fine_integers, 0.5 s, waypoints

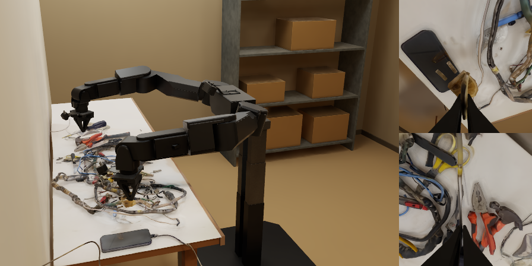R 731 -299 111, 1 0 -100, 54 -84 0, 3. L 629 445 123, -1 0 -100, -49 -87 0, 6. Base. Camera 798 1705 798, -28 -90 -34, -95 30 0
73115,-29917,11055,30133,8845,177,298,62857,44466,12310,30350,-8036,-141,631,0,0,0

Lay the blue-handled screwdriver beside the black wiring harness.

61447,-26310,12345,27425,15526,388,0,52564,28873,12960,29345,-10943,-179,0,0,0,-5
